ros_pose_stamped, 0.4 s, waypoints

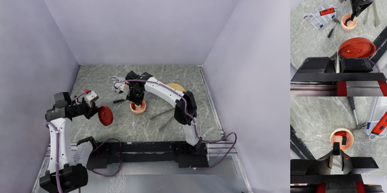R 276 33 122, 1 32 -95, 98 -18 -5, 24. L 197 260 189, 54 -61 -58, -74 -67 1, 4. Camera -122 8 857, 52 -3 -85, -2 -100 2
right_pose: {position: {x: 0.2763, y: 0.0332, z: 0.1222}, orientation: {x: -0.759, y: -0.631, z: -0.108, w: 0.120}}
right_gripper: {position: 0.0236}
left_pose: {position: {x: 0.1965, y: 0.2596, z: 0.1890}, orientation: {x: 0.813, y: -0.360, z: 0.417, w: 0.190}}
left_gripper: {position: 0.0036}

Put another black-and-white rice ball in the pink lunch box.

right_pose: {position: {x: 0.2757, y: 0.0266, z: 0.0926}, orientation: {x: -0.755, y: -0.637, z: -0.121, w: 0.103}}
right_gripper: {position: 0.0175}
left_pose: {position: {x: 0.1966, y: 0.2596, z: 0.1892}, orientation: {x: 0.813, y: -0.360, z: 0.417, w: 0.190}}
left_gripper: {position: 0.0000}
